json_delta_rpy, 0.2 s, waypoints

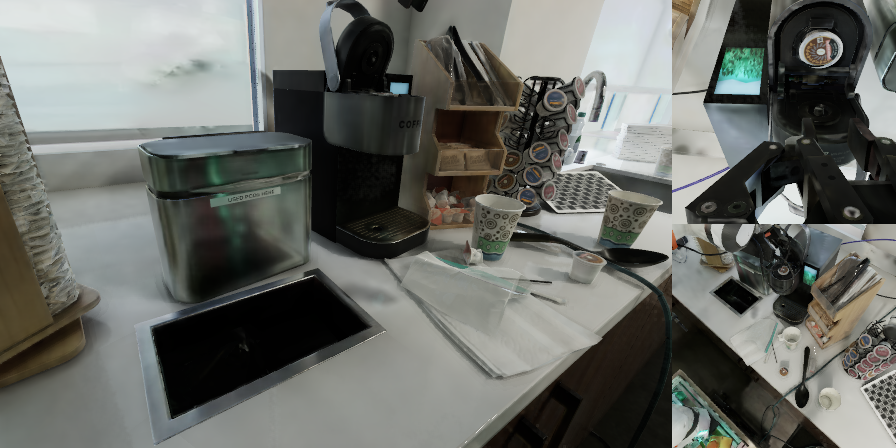R 689 54 428, 53 5 -84, -12 99 -1, 31. Camera 275 482 315, 74 -54 -41, -57 -82 4

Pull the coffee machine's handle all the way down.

{"arm": {"position": {"x": 87.8, "y": 15.4, "z": 54.8}, "rotation": {"roll": 2.2, "pitch": -13.5, "yaw": 0.0}, "grip": 0.00}}
